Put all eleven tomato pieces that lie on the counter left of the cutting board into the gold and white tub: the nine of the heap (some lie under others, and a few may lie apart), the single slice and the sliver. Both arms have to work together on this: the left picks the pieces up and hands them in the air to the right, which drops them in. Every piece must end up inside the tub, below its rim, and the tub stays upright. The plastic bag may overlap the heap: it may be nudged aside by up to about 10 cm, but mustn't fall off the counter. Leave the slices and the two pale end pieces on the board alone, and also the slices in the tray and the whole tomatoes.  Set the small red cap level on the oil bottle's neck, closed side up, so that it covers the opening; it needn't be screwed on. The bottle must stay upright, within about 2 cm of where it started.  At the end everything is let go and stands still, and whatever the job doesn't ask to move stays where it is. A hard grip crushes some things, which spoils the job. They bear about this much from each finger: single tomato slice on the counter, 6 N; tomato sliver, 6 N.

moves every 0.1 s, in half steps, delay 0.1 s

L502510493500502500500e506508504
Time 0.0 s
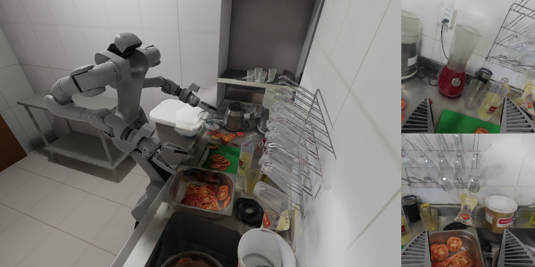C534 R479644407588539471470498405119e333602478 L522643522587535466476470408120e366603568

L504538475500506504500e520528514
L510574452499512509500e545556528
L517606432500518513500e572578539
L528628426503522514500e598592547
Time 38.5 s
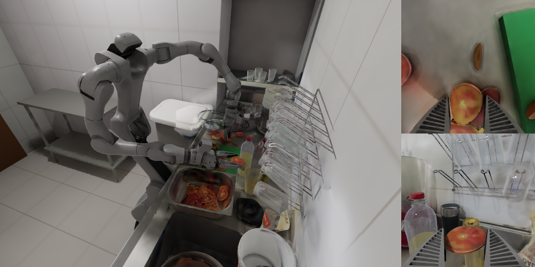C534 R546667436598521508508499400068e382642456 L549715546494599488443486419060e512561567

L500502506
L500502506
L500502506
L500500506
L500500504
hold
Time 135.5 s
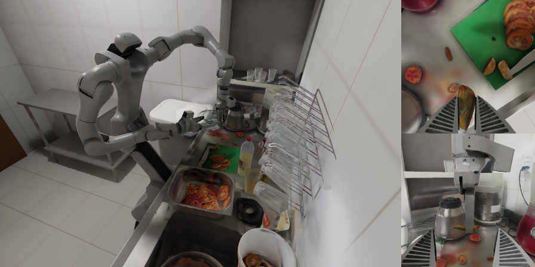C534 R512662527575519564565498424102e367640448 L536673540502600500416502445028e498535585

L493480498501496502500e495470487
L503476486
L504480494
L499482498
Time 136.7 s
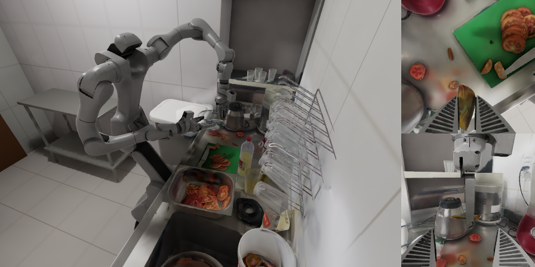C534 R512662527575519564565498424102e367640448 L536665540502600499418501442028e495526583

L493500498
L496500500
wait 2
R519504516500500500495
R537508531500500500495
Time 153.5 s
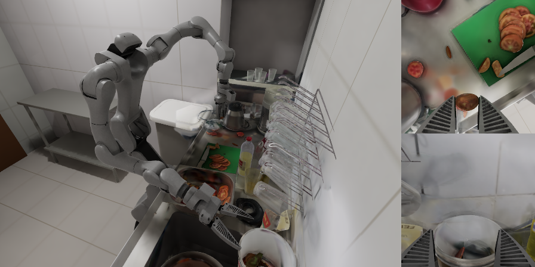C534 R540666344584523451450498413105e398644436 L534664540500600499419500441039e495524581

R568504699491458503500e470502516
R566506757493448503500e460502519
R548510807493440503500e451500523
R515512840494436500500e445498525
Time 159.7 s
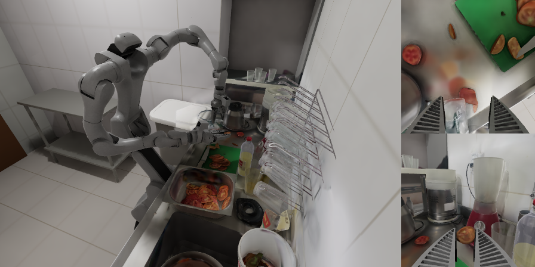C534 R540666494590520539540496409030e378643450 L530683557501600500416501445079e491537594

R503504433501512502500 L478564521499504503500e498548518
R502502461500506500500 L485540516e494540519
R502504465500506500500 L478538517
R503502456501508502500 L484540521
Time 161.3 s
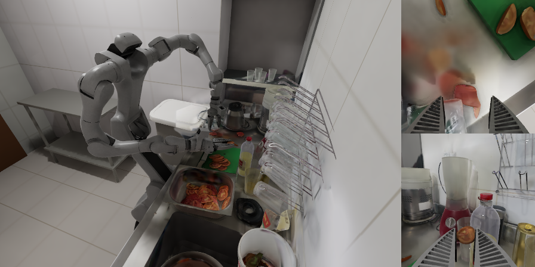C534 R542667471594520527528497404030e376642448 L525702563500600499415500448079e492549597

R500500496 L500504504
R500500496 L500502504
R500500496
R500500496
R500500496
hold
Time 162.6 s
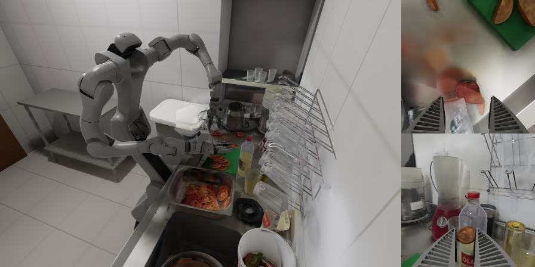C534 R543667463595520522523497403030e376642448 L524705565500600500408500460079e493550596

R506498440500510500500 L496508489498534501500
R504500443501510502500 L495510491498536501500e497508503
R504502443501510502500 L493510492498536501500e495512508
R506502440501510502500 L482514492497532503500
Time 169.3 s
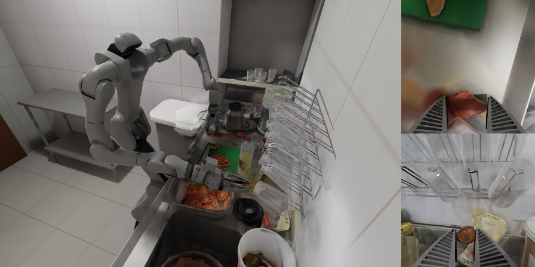C534 R550667392596522482482497402030e389644440 L522714562500600500401500516069e495556595

R506498436502510499500 L486470475499498503500
R507498438500512500500 L493450488
R507498440500512500500 L516434481499488496500
R506498442500510500500 L528428472499478496500
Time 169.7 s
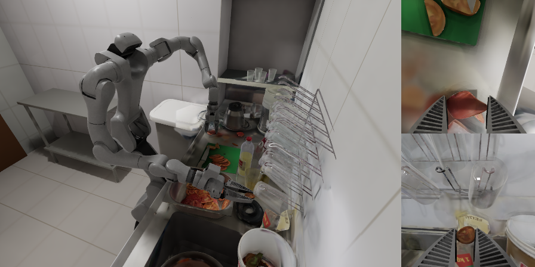C534 R551667380594522475475498403030e394644438 L520707558498600500401498513069e493554597

R504496458500506500500 L518448479499480498500
R504496458500506500500 L518450479499478498500
R504498447500510500500 L518442474500470500500
R504498460500508500500 L517458483502478499500e510474486
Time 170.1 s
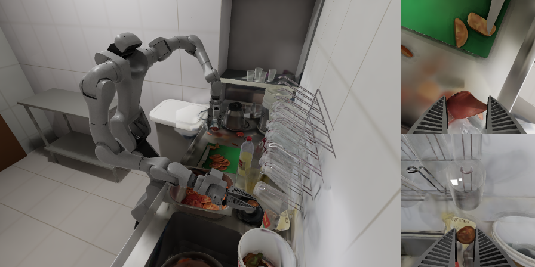C534 R552667370593522470470498405030e398644436 L524694552499600498400499496069e491550598

R504498460500506500500 L512462487502480499500
R504500447500508500500 L527442479501472497500
R504498460500508500500 L523456487501478497500
R506494459499508498500 L514462493502478499500e511468479
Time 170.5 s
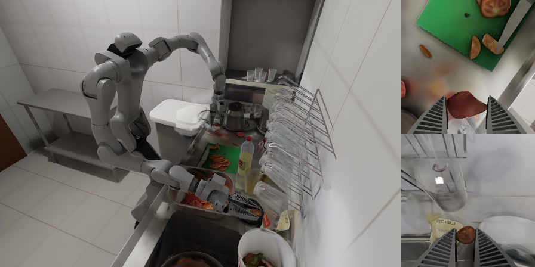C534 R553668361591523466465498406030e402644434 L527684547500600498402500478069e492545596

R504496447500508500500 L518448480502470499500e516460473
R504492458499508498500 L539450483502480495500
R506492457499508498500 L526456488504480499500
R506494449500508500500 L519446482502470499500
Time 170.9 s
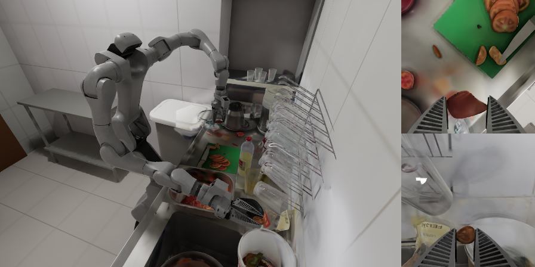C534 R554668353589523461460498408030e406643432 L530675543500600498408499461069e494540592

R504490458499506498500 L522460490501478497500
R505494456499508498500 L518470496502484499500e507458472
R504496443500510500500 L517462487502482499500e508448463
R507488433499512498500 L538462482499490492500
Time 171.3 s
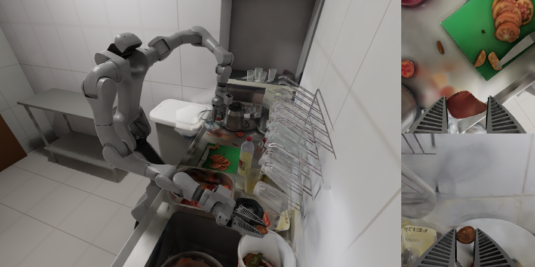C534 R555668344587524457456499410030e410642430 L531668541497600499416497446069e495535589

R507490431499512498500 L523486494
R506490442497510499500 L508498499e501480485
R506488449497508499500 L506498500e501474480
R503490469497506499538 L516490492
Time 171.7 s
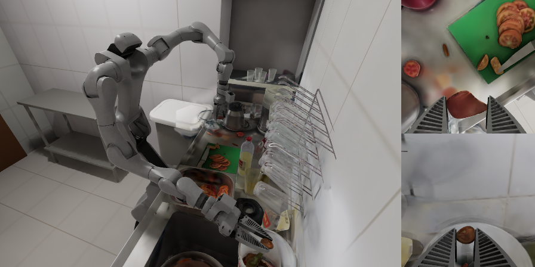C534 R556669332584524451449499414030e417640427 L533666540499600499417499444069e495530586

R501490487497502499538 L503498497
R500492496497500499521 L496504501
R499494498 L497502503
R499492498
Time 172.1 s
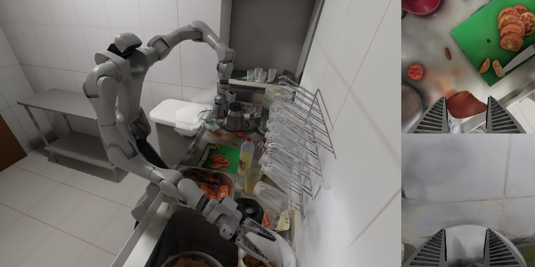C534 R556668329583524449448499415066e419639426 L534665539500600499417500444069e495529585

R499494498
R499496498
R473494514
R449494530
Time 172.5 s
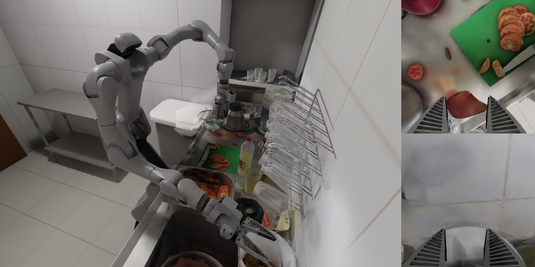C534 R556666330583522449448498415066e417639426 L535665539501600499417500444069e495528584

R441506537
R461512527 Le502482482
R470512522 Le503480480
R469508520 L509494495
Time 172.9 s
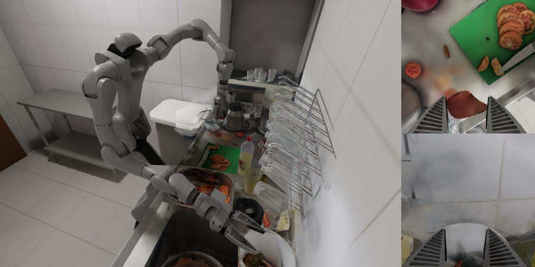C534 R547665335583522449448498415066e408642430 L534665540500600499417499444069e495527583

R469508520
R474508516 L496504506
R480508514 L498502505
R483508511 Le501488487
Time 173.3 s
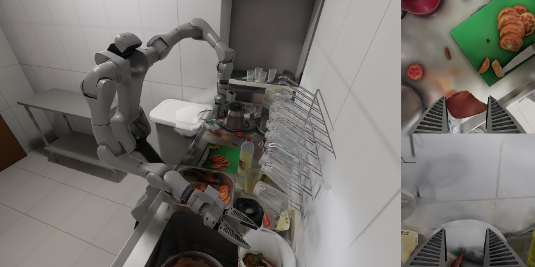C534 R542664338583522449448498414066e402643432 L534665539500600499417500444069e495526582

R485508510 Le501488487
R486506509 L502498495
R488506509
R488506507
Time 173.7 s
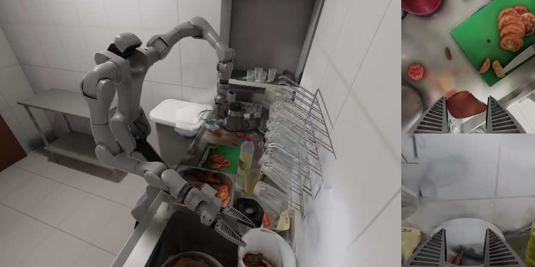C534 R540664339583522449448498414066e400644434 L535665539501600499417500444069e495524581

R488508507
R493508505
R497508503
R499506503
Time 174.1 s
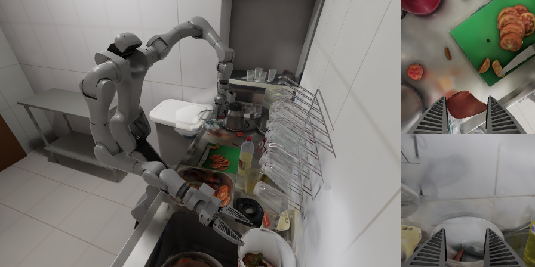C534 R538664340583522449448498415066e398644435 L534665539500600499417500444069e495524581

R499506503
R499506503
R499504503
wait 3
R510502522500496500500e499500503
R538502586496482501500e488502509
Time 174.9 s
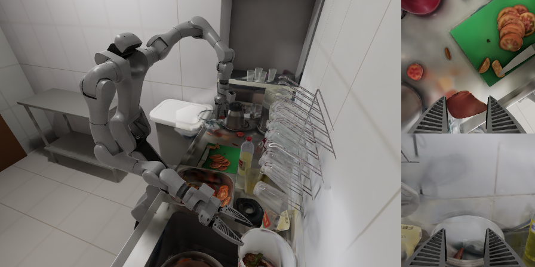C534 R539665341583523449448498414066e397644435 L534665539500600499417500444069e495524581

R569504679493462505500e476502515
R577506759491446503500e463502520
R562516829491434503500e451500524
R527508703494460502500e467500514
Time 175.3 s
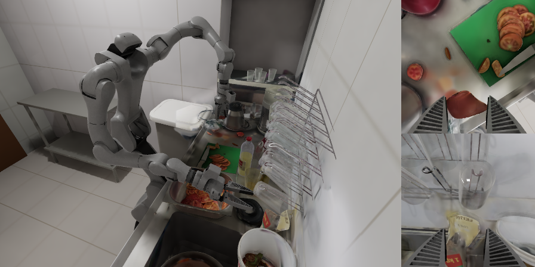C534 R552667385594524476477494403066e393644438 L534665539500600499417500444069e495524581

R502506730496458501500e463498514
R479508856496434501500e444494521
R474508745500454500500e461496515
R443496730502456499500e458494513
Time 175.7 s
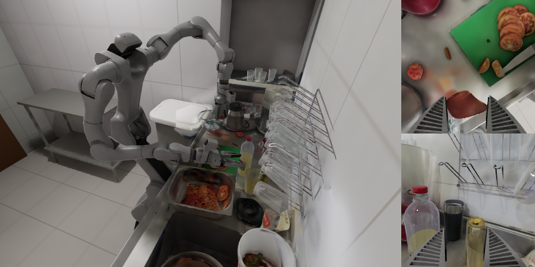C534 R551670443596525512514493401066e383644443 L534665539500600499417500444069e495524581

R398486828504438499500e443490519
R421488719504458499500e460492513
R412480676503466497500e462490508
R379466724507456495500e455488510
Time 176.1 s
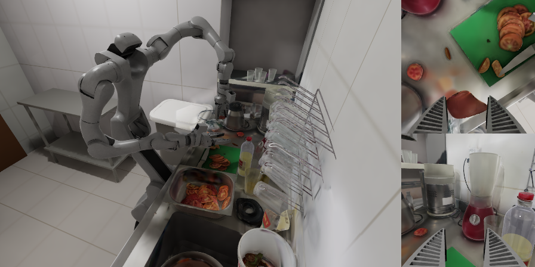C534 R534668493587524543545496411066e375642446 L534665539500600499417500444069e495524581

R374462707509458497500e457486510
R422474612506476498500e474492503
R469488542501490497500e489496500
R493496509
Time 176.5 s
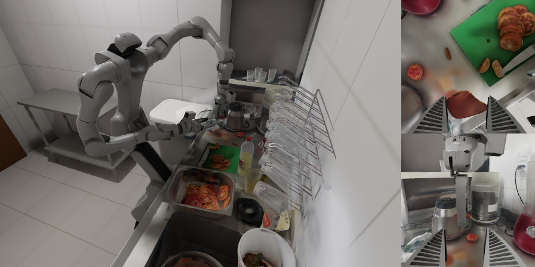C534 R515662525575520563564499423066e369640447 L534665539500600499417500444069e495524581

R497498503
R497498503
R497498503
hold
hold
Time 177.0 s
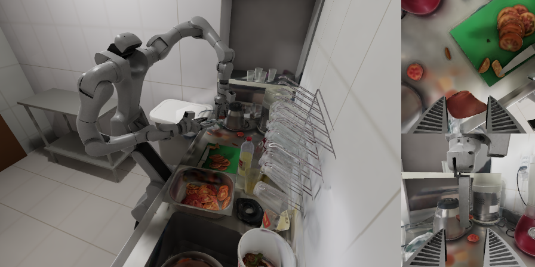C534 R514662526575519563565499424066e369640447 L534665539500600499417500444069e495524581

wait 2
R518504515500500500491
R535508532498500501491
R549506535
R552508532
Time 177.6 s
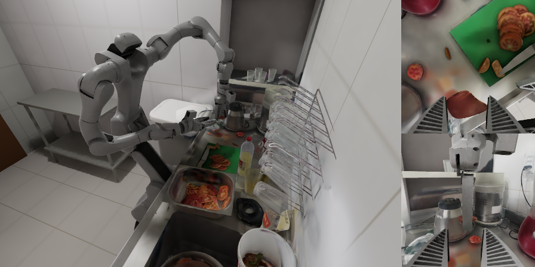C534 R517663531574520564566498425057e373641450 L534665539500600499417500444069e495524581

R550508532
R551508534497502499500
R550508532
R548504531
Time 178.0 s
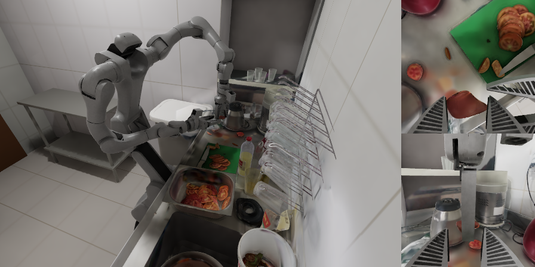C534 R526665538574520564565497424057e382642455 L534665539500600499417500444069e495524581

R542500527
R538500522
R530500517
R523498511
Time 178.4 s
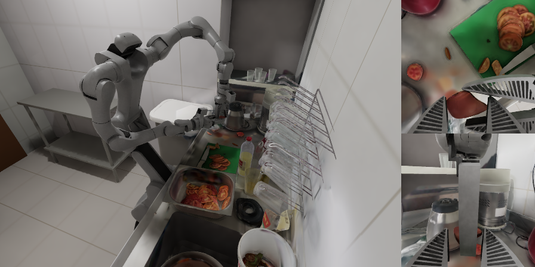C534 R533666544575520563565497424057e389642459 L534665539500600499417500444069e495524581

R515498505499500498485
R508498499499500498485
R504498500499500498494
R502498499
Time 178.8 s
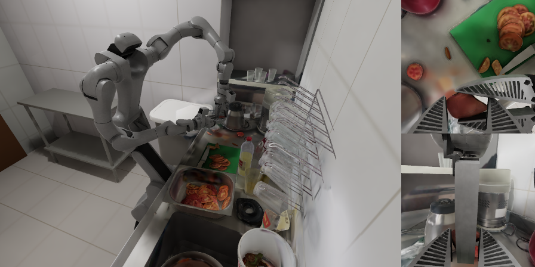C534 R535666545575520563565496424046e392642460 L534665539500600499417500444069e495524581

R502498499
R502496499
R502498499500500500506 L500498500500500500515
L500498500500500500515
L500500500500500500508
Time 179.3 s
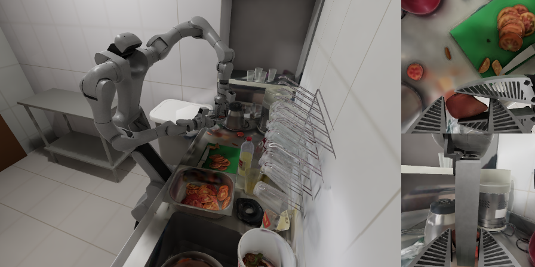C534 R535666545575520563565496424046e392642460 L534665539500600499417500444078e495524581

hold
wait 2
L500476500
L500452500
R503500473500504500500 L503458509502500499487
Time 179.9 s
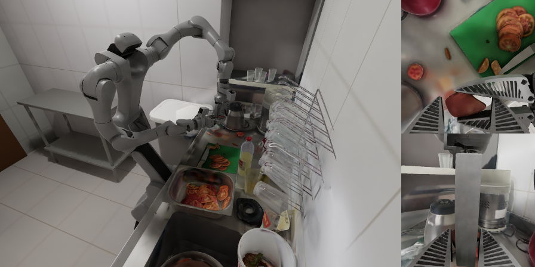C534 R535666545575520563565496424046e392642460 L534662539500600499417499444082e494523581

R506500447500508500500 L506474515502500499487
R503506435501510502500 L507484519500500500495
R503508433501512502500 L509486524
R502508435501512502500 L509490524e491492503
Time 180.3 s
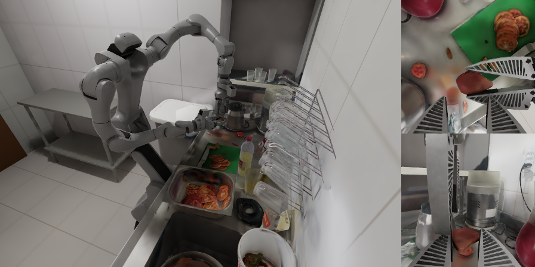C534 R537665535578519559561496421046e389643457 L534657540500600498417499444069e492521583

R502508435501512502500 L508492527e491492503
R502506435501510502500 L504512528
R502506437501510502500 L493536533
R500506438501510502500 L484548532
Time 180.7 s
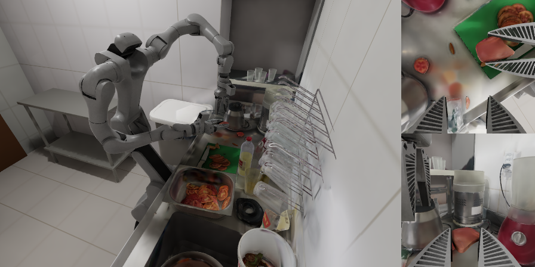C534 R538665522583519553554496416046e385643455 L533658546499600499417499444069e490521586

R500508436501510502500 L484550527
R502508435501512502500 L484552525e494548536
R502506437501512502500 L482552526501498497500e492550537
R502504437501510502500 L473556531
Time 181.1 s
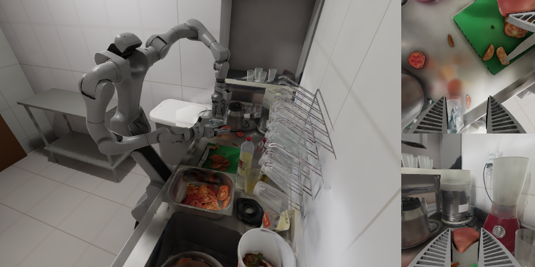C534 R540666509586520546548496412046e382643453 L530668551501600498417500444069e488528592

R502506435501510502500 L476556532
R502506435501512502500 L480554527
R502506437501512502500 L482554526
R502506437503510501500 L482554526
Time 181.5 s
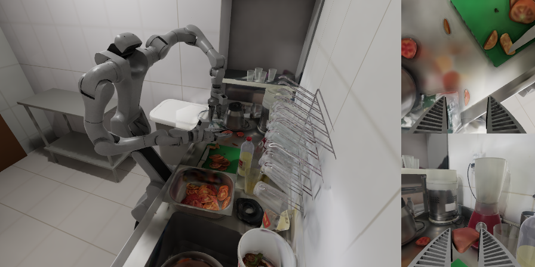C534 R541666496590520539541496409046e380643451 L524680557500600499418499443069e487537598

R502506435501510502500 L483552523
R502502437500510500500 L485552523e487544522
R502502437500512500500 L485552523
R499502464500506500500 L482534515
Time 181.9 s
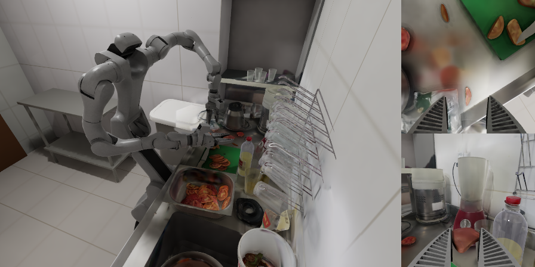C534 R542666482592521532534497406046e378643450 L521690562501600499417501444069e484544602

R500500470502504499500 L480532514e491528510
R502500459502506499500 L485536523e493526509
R501500461500508500500 L481536522
R499500479 L491522516
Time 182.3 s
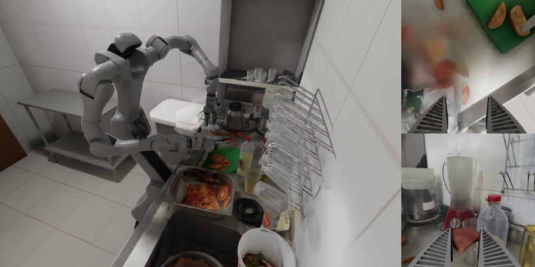C534 R543666475594520528530497405045e377642449 L517697564500600499418500443069e482551605

R499502481 L496516512
R500502477500504500500 L500514513
R501502478 L500514513
R500502483503504501500 L500512511
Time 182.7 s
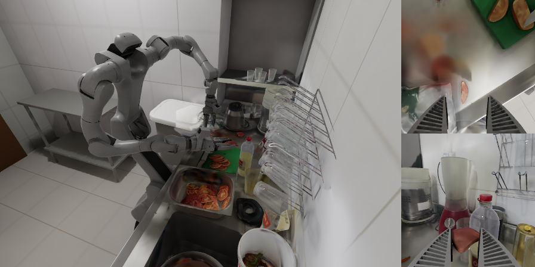C534 R543666471594521526527497404045e377642449 L516700566499600499418499443069e482552605

R499500485 L500510511
R500502487 L502508512
R500504487 L503508514
R500504487500502500500 L502510512
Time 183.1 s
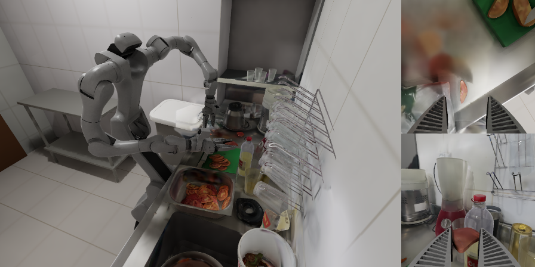C534 R543666468595520525526498403045e377642449 L515701566499600500418499443069e482553605

R500504487 L502508510
R499504492 L504504511
R499502496 L508502510
L505502509
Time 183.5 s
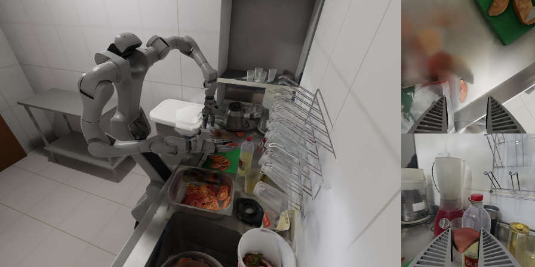C534 R544666467595520524525497403045e377642449 L514702567499600500418499443069e482553605

R499502496 L505502509
R499502496 L505502509
L502502506
hold
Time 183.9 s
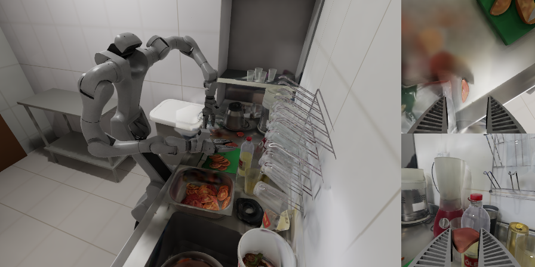C534 R543666466595520524525497403045e377642448 L515702567499600500418500443069e482553605

hold
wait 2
R501500474500506500500 L503516501500498500460
R505502449500510500500 L506534500500498500460
R506500440500510500500 L491542503501498504473
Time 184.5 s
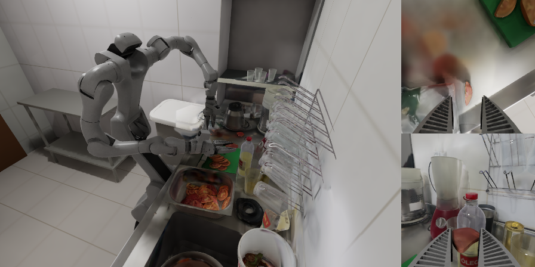C534 R544667462595521521522497403045e377642448 L518704567501600500418501443037e484553604

R505498438500510500500 L483542506
R505500438501510502500 L488536502e520516486
R506502440501510502500 L490532502e514518491
R505502466 L483524506
